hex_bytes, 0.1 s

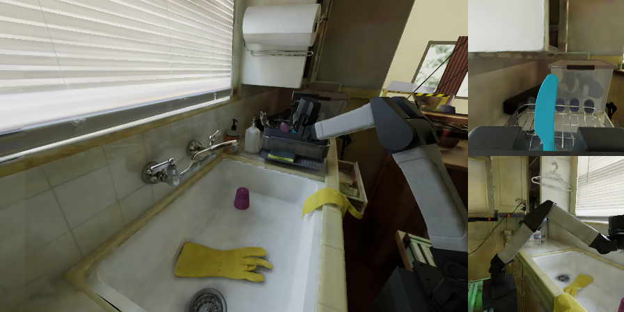R 302 203 844, 25 -13 96, 97 0 -25, 13. Camera 600, 2 43 90, 100 -5 0

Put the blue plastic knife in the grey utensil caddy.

7C57F47F9800800800FFF
